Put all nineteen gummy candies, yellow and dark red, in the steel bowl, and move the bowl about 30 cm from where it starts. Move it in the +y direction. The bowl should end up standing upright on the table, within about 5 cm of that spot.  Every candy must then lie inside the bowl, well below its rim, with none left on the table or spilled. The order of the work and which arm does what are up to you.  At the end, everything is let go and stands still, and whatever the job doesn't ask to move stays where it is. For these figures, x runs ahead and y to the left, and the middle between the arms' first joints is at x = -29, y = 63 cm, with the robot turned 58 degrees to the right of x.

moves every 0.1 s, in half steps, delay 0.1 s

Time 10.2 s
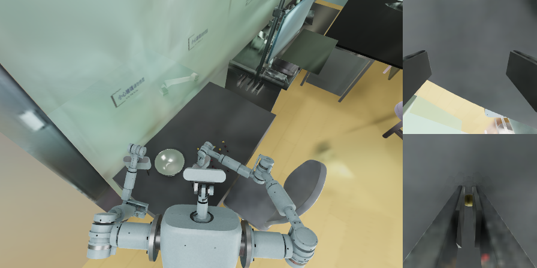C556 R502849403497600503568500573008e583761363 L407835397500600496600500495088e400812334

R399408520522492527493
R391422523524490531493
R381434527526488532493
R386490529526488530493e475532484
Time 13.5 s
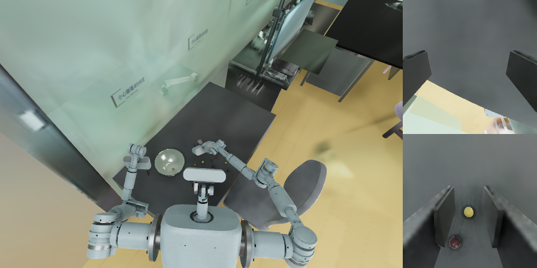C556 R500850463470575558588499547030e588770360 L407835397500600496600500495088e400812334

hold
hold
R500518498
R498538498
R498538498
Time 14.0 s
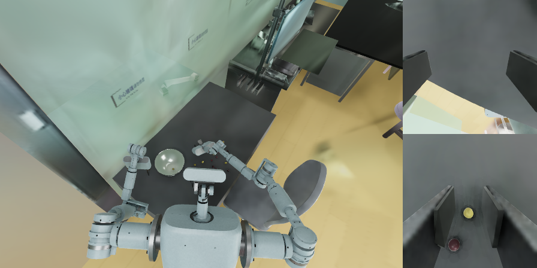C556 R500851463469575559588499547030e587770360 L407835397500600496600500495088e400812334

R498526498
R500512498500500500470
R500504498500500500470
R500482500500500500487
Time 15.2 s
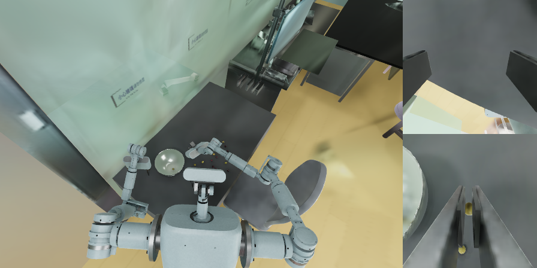C556 R484832442462579548578499563007e591764363 L407835397500600496600500495088e400812334

R413486393496472494494
R410516401496472496494
R408542411496474496494
R424578443496482496494
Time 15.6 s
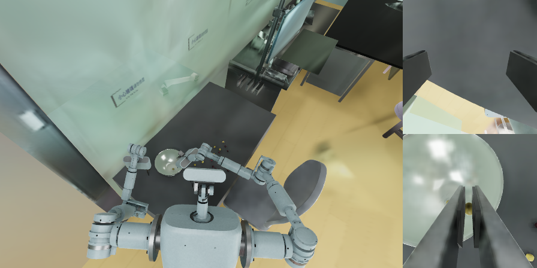C556 R465831421455581537563499578007e583765361 L407835397500600496600500495088e400812334

R436598472496488498494
R465582488496494498494
R480552495
R492522500
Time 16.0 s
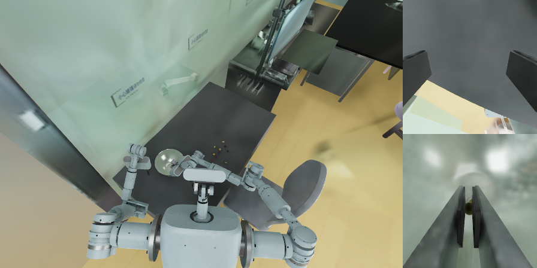C556 R455849415454583532556500583006e571770356 L407835397500600496600500495088e400812334

hold
hold
hold
R500484500500500500524
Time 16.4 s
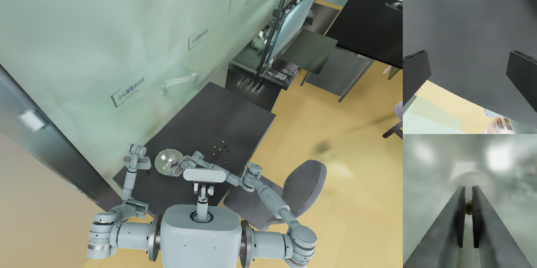C556 R455850416454583532556499583006e569771355 L407835397500600496600500495088e400812334

R502466500500500500524
R515430511502504500513
R532402524502508500500
R563414548502514502500
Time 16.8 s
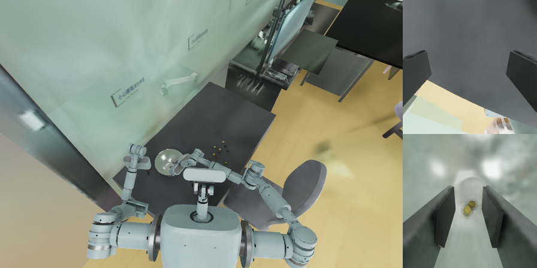C556 R456840416455583532558500581030e573767358 L407835397500600496600500495088e400812334

R592438564502520502500
R611476573502524500500
R611502577502526500500
R609516573502526500500
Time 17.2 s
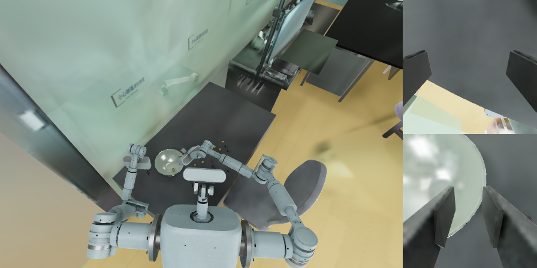C556 R475830430460582540570499572030e587762363 L407835397500600496600500495088e400812334

R611520573502524502500
R615522573502524502500
R617522575502526500500
R613522573502526500500
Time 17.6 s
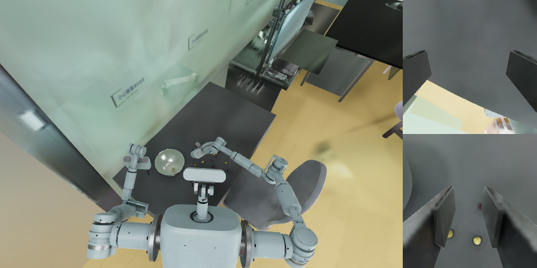C556 R499834445467581548582499557030e600763364 L407835397500600496600500495088e400812334

R613522573500526500500
R615522573500526500500
R613522573502526502500
R611524571502524502500
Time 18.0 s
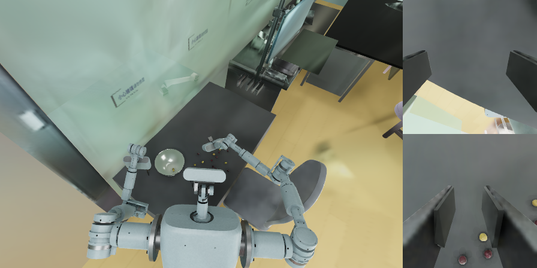C556 R522838461476580554591499541030e608764363 L407835397500600496600500495088e400812334

R613526571500524500500
R604532566500520500500
R592540560502516500500
R558538538500510500500
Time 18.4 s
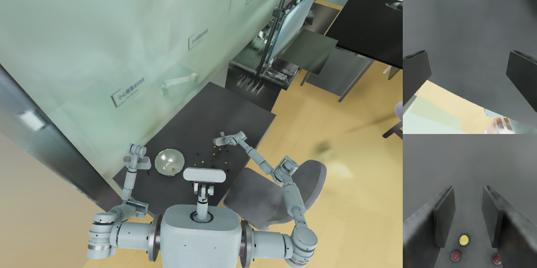C556 R542843474484580558596499528030e611764362 L407835397500600496600500495088e400812334

R531536516
R508520505
R502504500
hold
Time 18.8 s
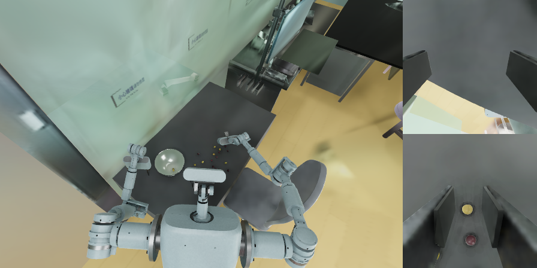C556 R552850479487580559597499523030e609766362 L407835397500600496600500495088e400812334

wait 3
R498520502
R498542504
R498536500
R498524498
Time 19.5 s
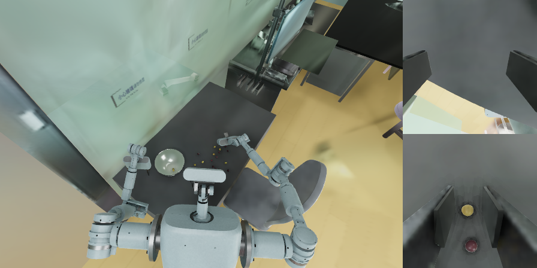C556 R552854480487580559597499523030e606767362 L407835397500600496600500495088e400812334

R500512500500498500470
R500506500500500500470
R494486496500500500487
R490468493500500500492
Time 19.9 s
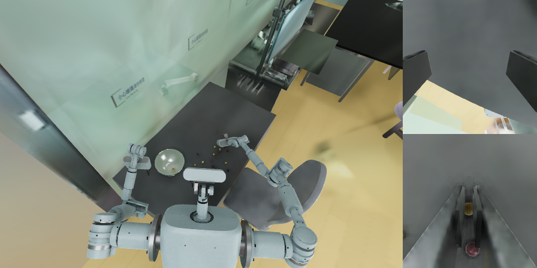C556 R551856480487580559597499523008e605768361 L407835397500600496600500495088e400812334

R458450471500494500492
R433438450500488500492
R410444435502480500492
R404456430502476500492
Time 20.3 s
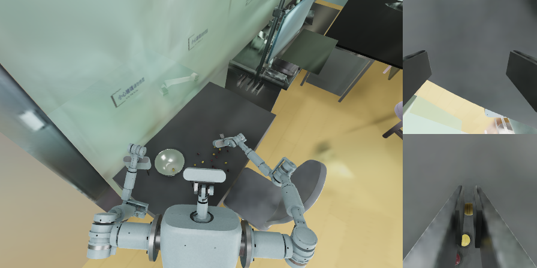C556 R542848473484580557596500527008e610766362 L407835397500600496600500495088e400812334

R397464424500474500492
R397466424500474500492
R395466424500474500492
R395466422500476500492
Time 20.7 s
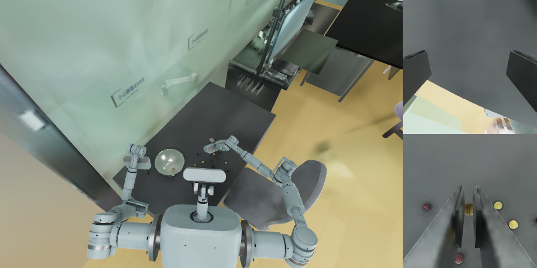C556 R521840458474580554590500544008e611766362 L407835397500600496600500495088e400812334

R395466422500476500492
R393466422500474500492
R395468424500474500492
R393468422500474500492
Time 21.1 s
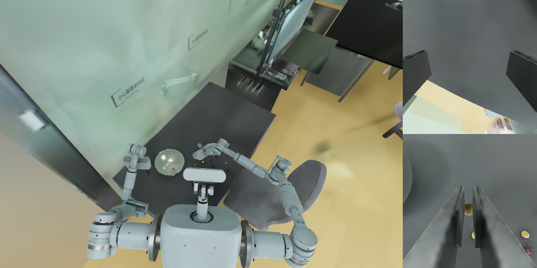C556 R496832439463580547579500562008e603764363 L407835397500600496600500495088e400812334

R393476426500476500492
R391486427500474500492
R388524439498474500492
R395560454498478500492
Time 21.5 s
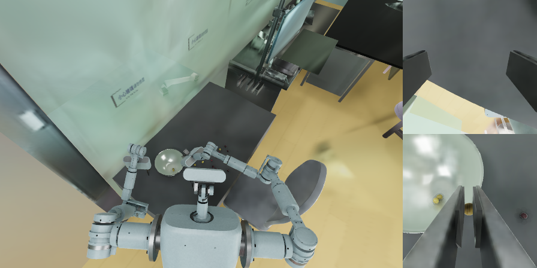C556 R473828424455580539565499576008e590764363 L407835397500600496600500495088e400812334

R418588473498486498492
R437600492500490500493
R462574498
R486550503
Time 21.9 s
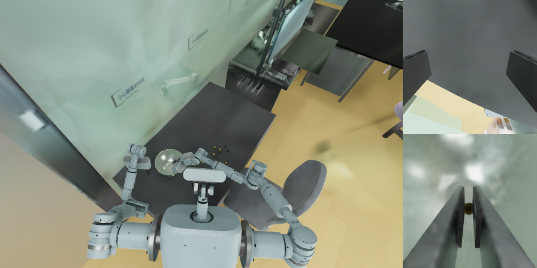C556 R458846421452581534557499582008e575769357 L407835397500600496600500495088e400812334

R492522500
R498504500
hold
hold
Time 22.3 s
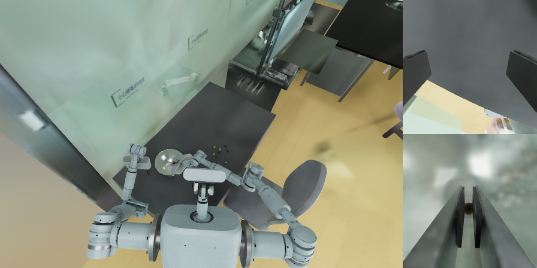C556 R456850421451580534556499583008e571771355 L407835397500600496600500495088e400812334

R500480500500500498523
R500462500500500498523
R513424511500504500512
R529392520498508500500
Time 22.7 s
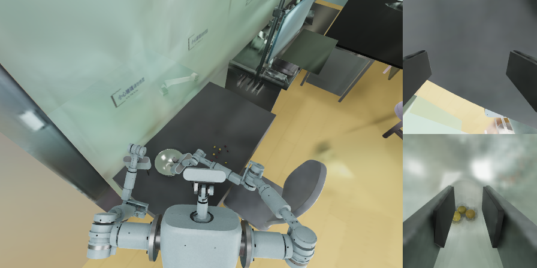C556 R456847420452581534556499583030e572770356 L407835397500600496600500495088e400812334

R565404546498516500500
R594436562498524498500
R613478573498528496500
R617512575498528496500
